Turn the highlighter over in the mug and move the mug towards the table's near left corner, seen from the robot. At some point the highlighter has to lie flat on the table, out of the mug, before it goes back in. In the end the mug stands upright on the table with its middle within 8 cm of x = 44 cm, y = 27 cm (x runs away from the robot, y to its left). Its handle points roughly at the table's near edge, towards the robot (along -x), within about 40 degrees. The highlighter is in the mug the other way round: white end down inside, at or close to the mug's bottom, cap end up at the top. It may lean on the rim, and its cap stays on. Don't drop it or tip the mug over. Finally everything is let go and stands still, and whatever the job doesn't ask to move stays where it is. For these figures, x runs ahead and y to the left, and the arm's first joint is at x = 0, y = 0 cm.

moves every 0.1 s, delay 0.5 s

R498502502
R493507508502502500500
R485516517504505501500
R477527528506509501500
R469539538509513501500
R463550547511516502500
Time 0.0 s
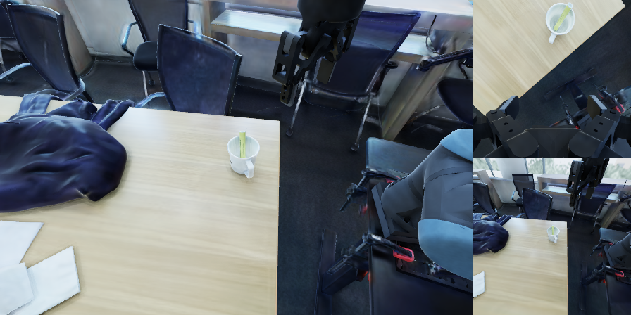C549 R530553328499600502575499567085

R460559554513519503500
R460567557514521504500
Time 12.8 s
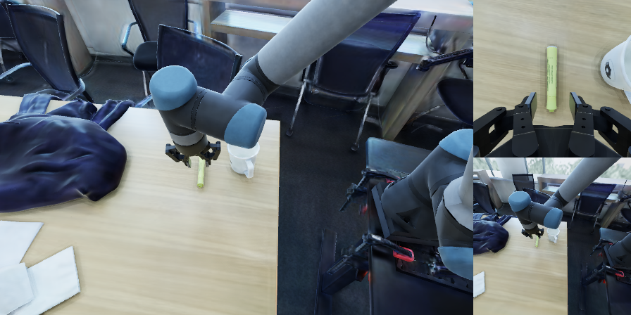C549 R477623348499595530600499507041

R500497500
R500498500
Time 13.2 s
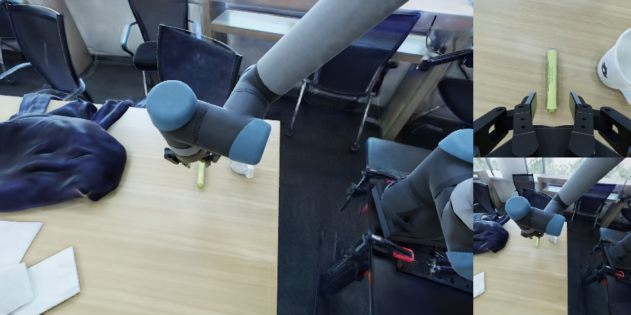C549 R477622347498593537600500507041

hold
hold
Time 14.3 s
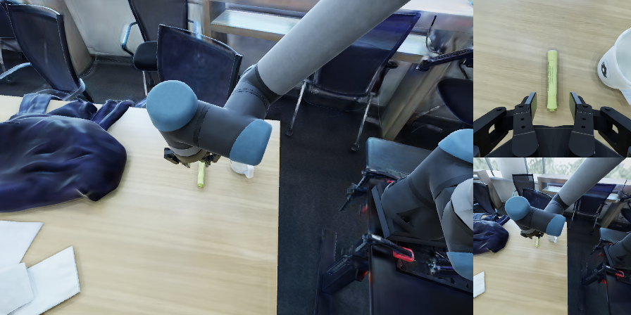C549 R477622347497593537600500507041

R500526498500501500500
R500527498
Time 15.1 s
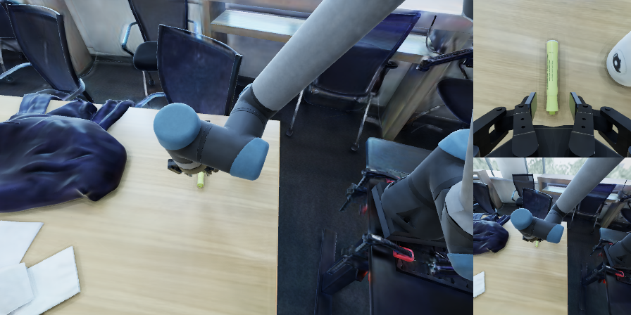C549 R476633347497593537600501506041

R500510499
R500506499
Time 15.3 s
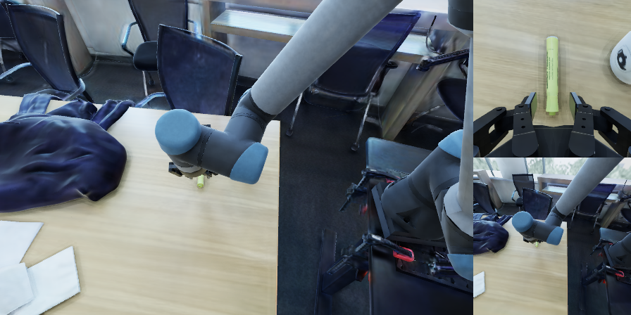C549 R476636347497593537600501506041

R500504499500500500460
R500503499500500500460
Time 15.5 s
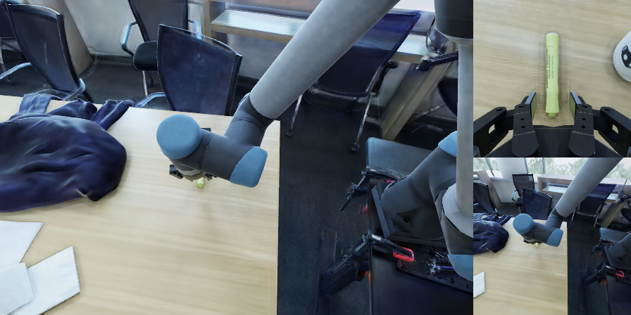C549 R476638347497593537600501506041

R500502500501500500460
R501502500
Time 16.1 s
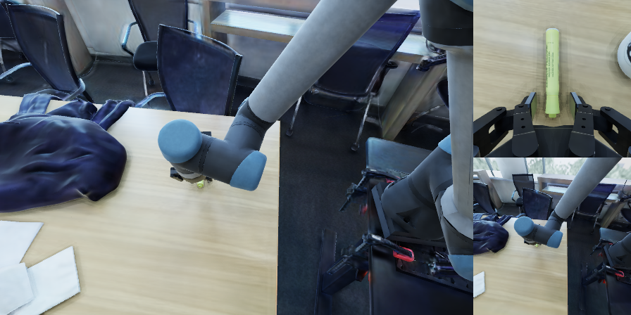C549 R476640346497593537600501506033

R500500500500500500484
hold
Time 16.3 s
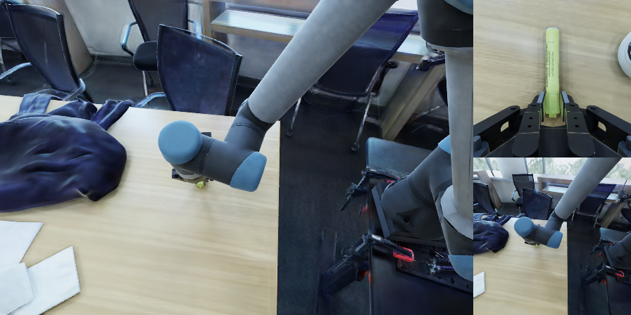C549 R476640346497593538600501506016

hold
hold
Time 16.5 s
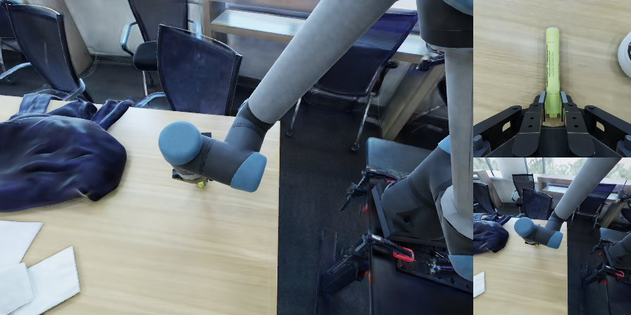C549 R476640346497593538600501506016

hold
R501487500
R502475500
R508456501
R513439501
R524430502493500500490
R533425503486500499490
R544428503478500499490
R552432503472500499490
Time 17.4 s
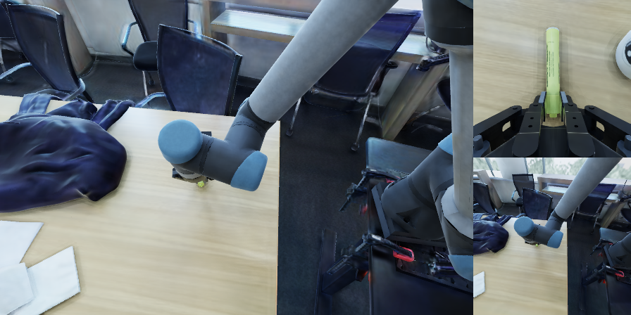C549 R477636346497593538600500506016

R557438502469500499490
R560444502467500499490
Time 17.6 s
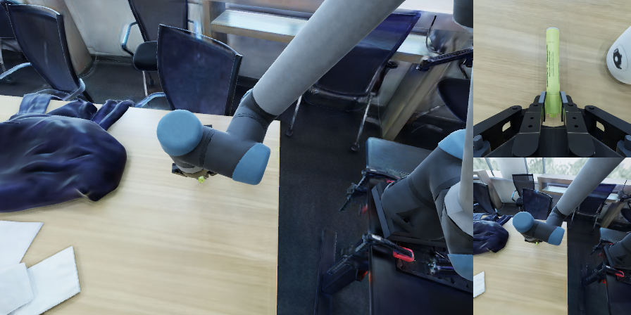C549 R480628346498593536600500506016

R557450501467500499490
R554455501466500499490
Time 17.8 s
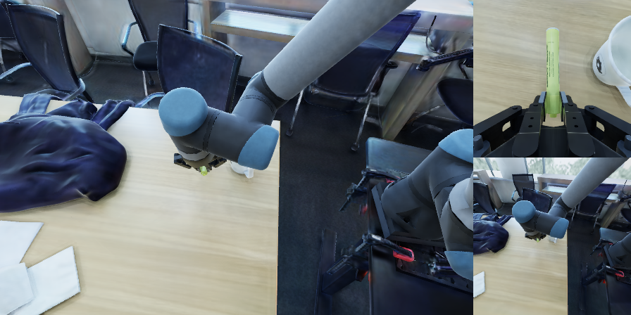C549 R483621347498595531600500506016

R545462500466501499490
R536468499466501499490
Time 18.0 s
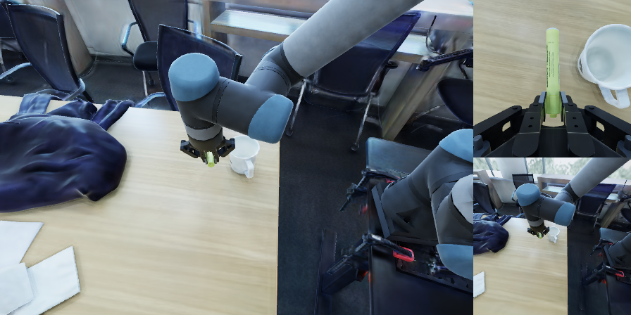C549 R489614347499598519600500506016

R524476500474501500490
R514483500483501501490
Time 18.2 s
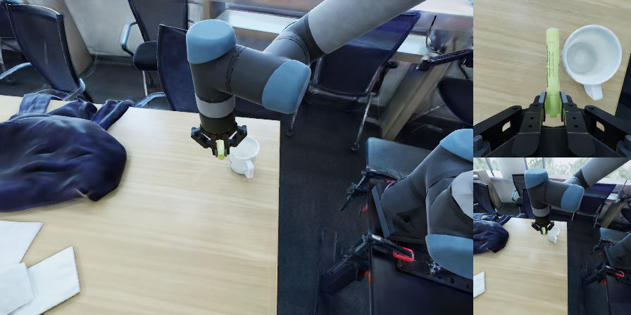C549 R497608348500600505600499506016

R507489501491500501490
R502492501496500501490
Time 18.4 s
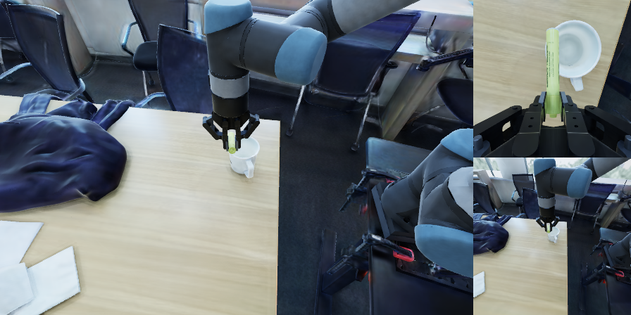C549 R503603348501600491600499506016

R500494501
R499495501
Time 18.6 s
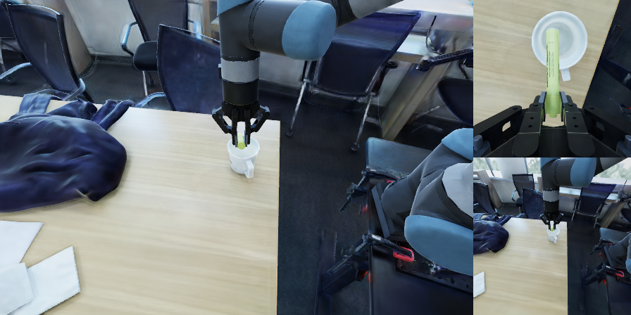C549 R507600347502597477600499506016

R499496501
R499497501
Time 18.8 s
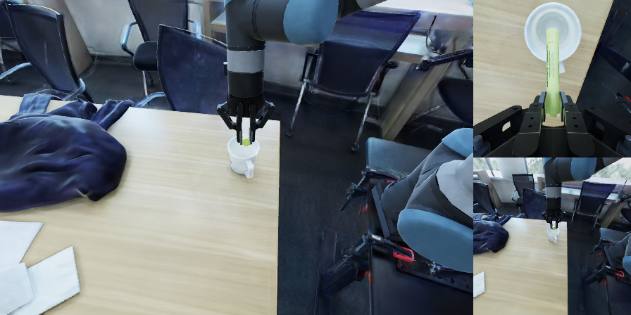C549 R509599347502596471600499505016

hold
hold
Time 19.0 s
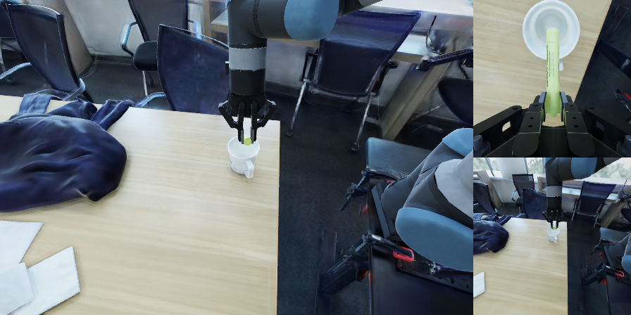C549 R509598347502595469600500505016

hold
hold
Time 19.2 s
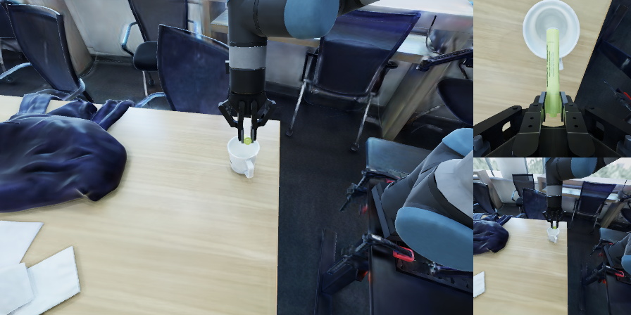C549 R509597347502595469600500505016

hold
R500507502496500500490
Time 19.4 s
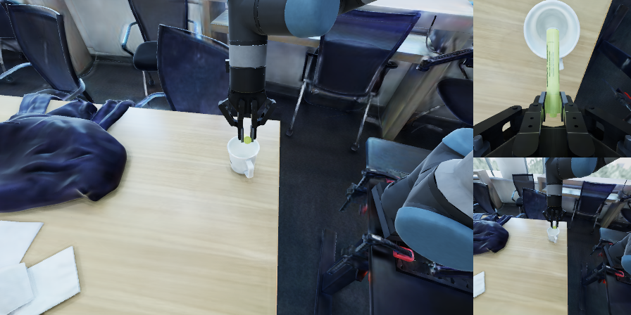C549 R509597347501595469600500505016

R500513503492500499490
R500518505488500499490
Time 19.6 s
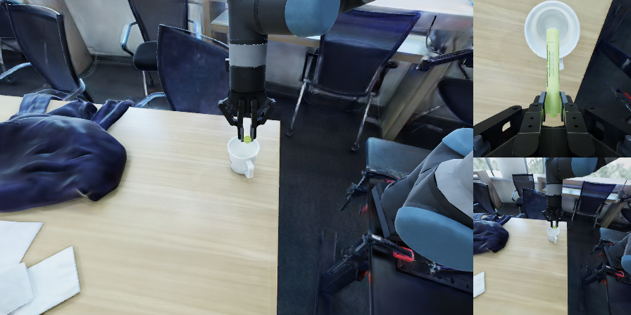C549 R509597348501595469600501505016

R500516504489500499490
R500517506488500499490
R499518507487500499490
R499519509487500499490
R499519509487500499490
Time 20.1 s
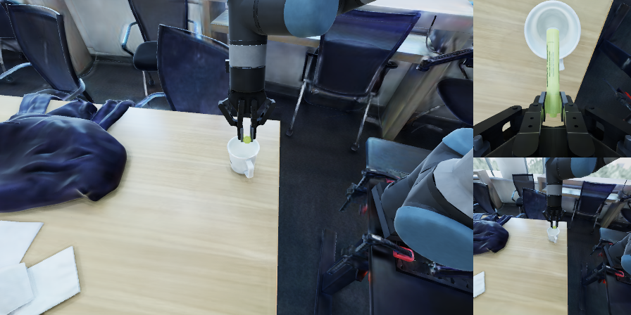C549 R509598348501594466600501505016

R500519510487500499490
R500520511487500499490
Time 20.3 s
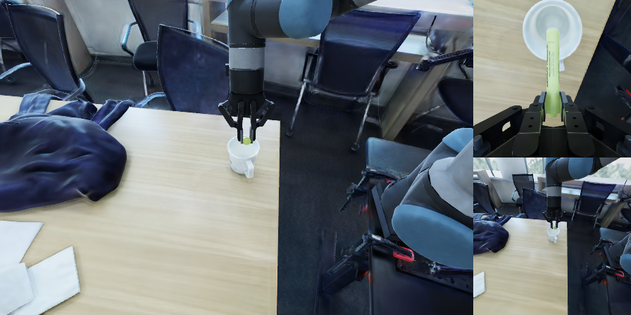C549 R509600349502592461600500505016

R500521511486500499490
R500520511487500499490
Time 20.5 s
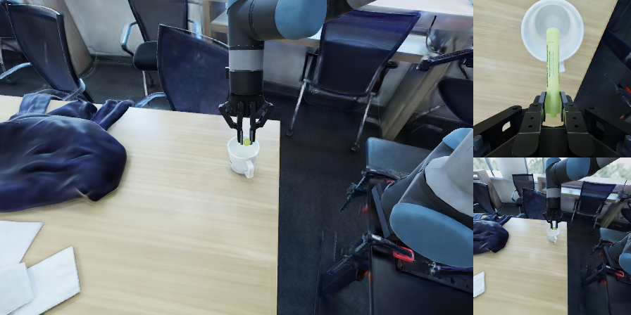C549 R509602350502590457600500505016

R500521511486500499490
R500521511487500499490
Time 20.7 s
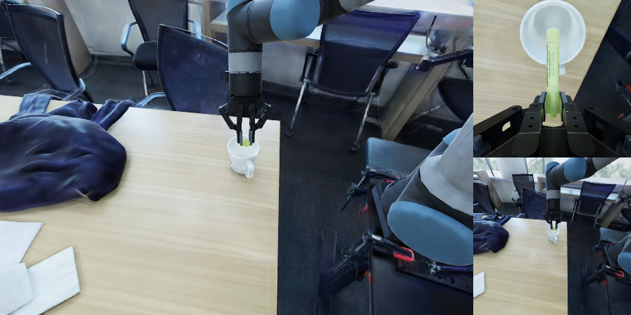C549 R509605351502588452600500506016

R500521511486500499490
R500522511486500499490
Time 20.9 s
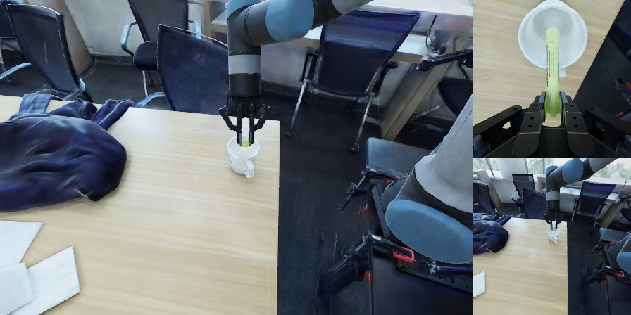C549 R509607352503585448600500506016

R500521509489501499490
R500520506493501500490
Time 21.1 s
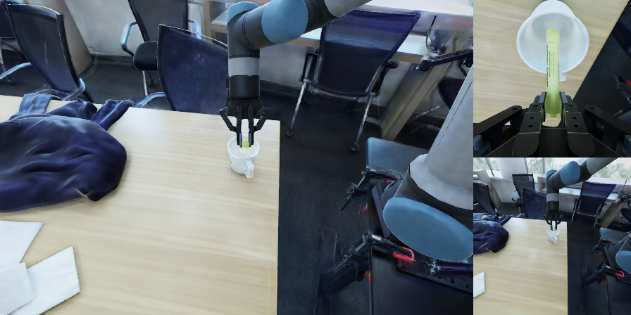C549 R509609354503582443600500506016

R500517504496501500490
R500514502
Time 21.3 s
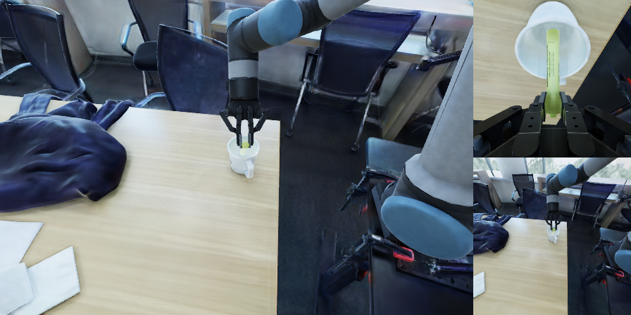C549 R508611355503579439600500506016

R500510501498500500516
R500507500499500500516
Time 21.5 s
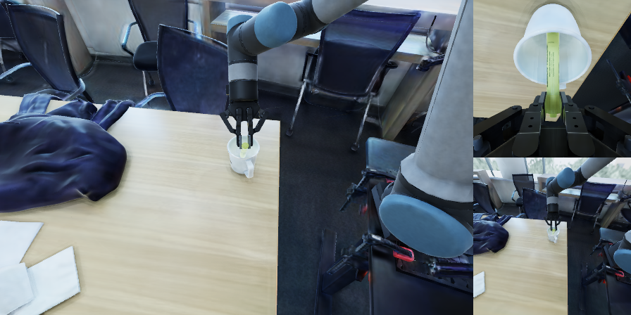C549 R508614356504576435600500506016

R501505499499500500516
R500503499499500500516
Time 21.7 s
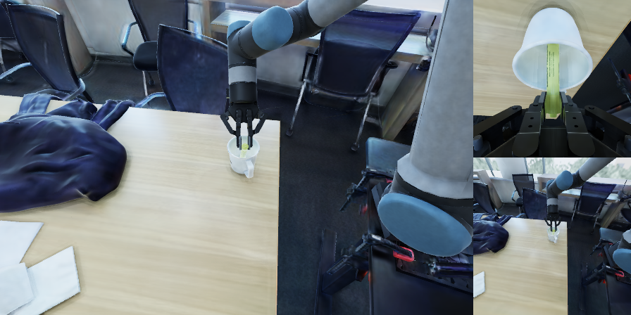C549 R508616357503574433600500505016

R501503499499500500515
R501503499
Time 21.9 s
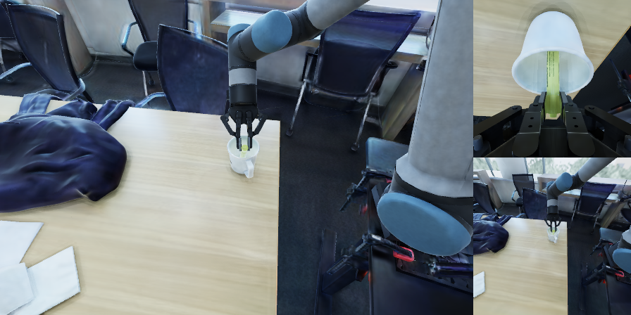C549 R508617357503574433600501505016

R501502499
hold
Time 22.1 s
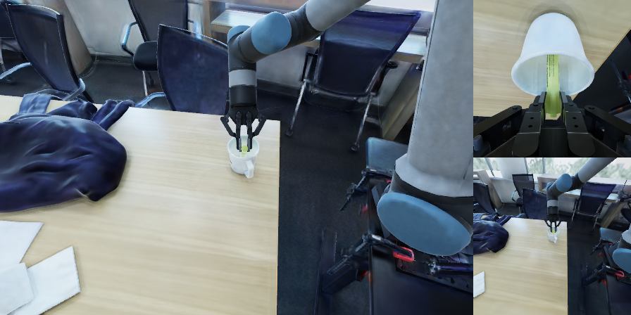C549 R508618357503574432600501505016

hold
hold
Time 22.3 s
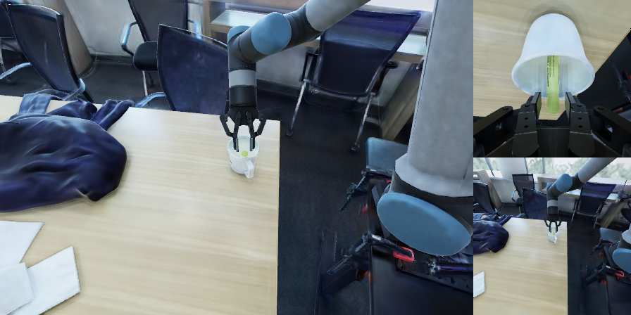C549 R508618358503574432600501505032

hold
hold
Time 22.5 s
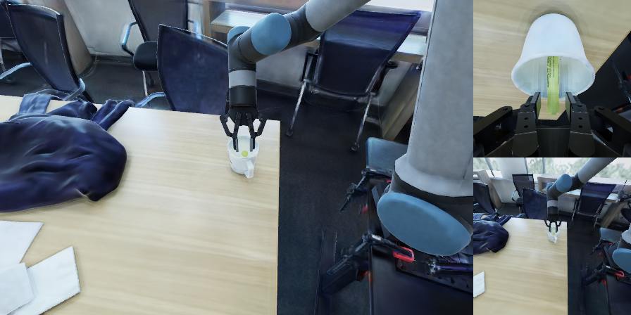C549 R508618357503573432600501505032

hold
R500492502504498502500
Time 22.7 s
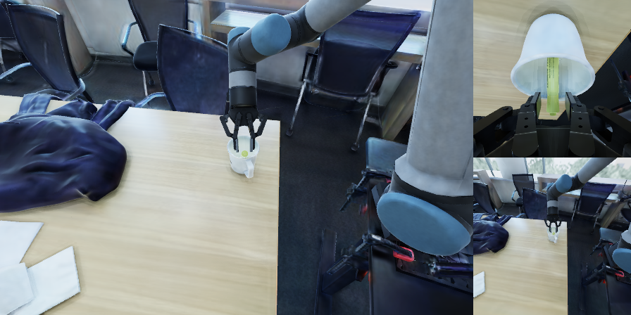C549 R508619357503573432600501505031

R501484504509497504500
R503477506515494508500
R505473508521492512500
R507472510524490514500
R509473511527489516500
R511475512528489516500
R512477512529488516500
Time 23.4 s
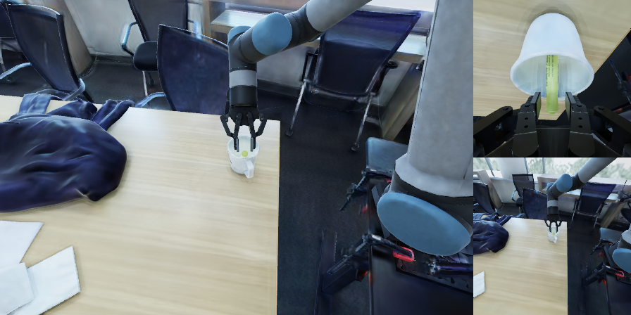C549 R509617358503576434600502506031

R512481512529488517500
R511483511529488517500
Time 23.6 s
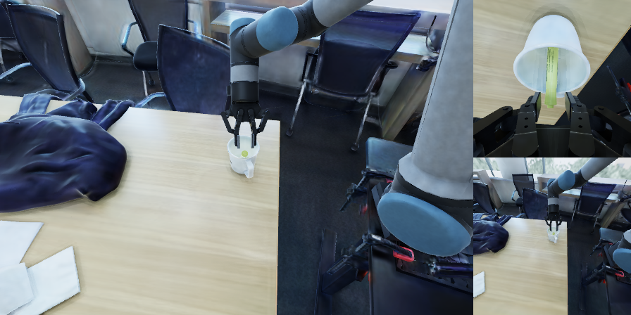C549 R509614359501581441599507510031

R508488508522491513500
R505491506515494509500
